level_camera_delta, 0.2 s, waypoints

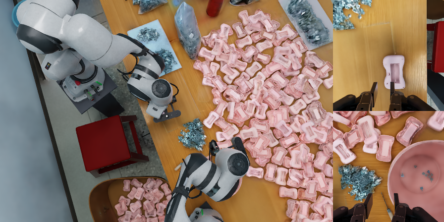R 207 1158 6, -3 100 8, 33 8 -94, 40. L -20 1254 248, 0 100 1, -96 0 -29, 25. Camera 1343, 0 98 18, 100 0 0

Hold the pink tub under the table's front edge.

done
